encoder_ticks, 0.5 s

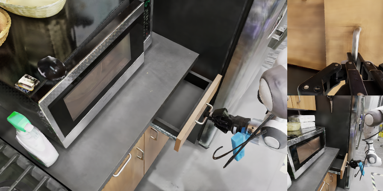R joints -14 58 -17 -124 129 98 -81, 531 -132 -98, 84 42 -35, 32 14 94, 11. Camera 198 350 904, 46 -26 -85, -50 -87 0
1889,2710,1854,640,3512,3165,1128,11

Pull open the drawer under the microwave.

1823,2710,1820,578,3438,3097,1067,0
